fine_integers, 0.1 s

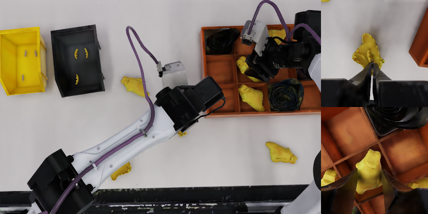R 433 -258 58, 25 60 -76, 90 -43 -4, 41. L 283 -55 59, 30 2 -95, 21 -98 4, 4. Camera 155 -8 863, 19 0 -98, 0 -100 0
43277,-25759,5758,-22288,-13834,-7841,4125,28309,-5462,5897,30749,3383,4717,412

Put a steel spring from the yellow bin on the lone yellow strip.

43269,-25824,5735,-22312,-13862,-7833,0,28239,-5426,5602,30815,3358,4660,0
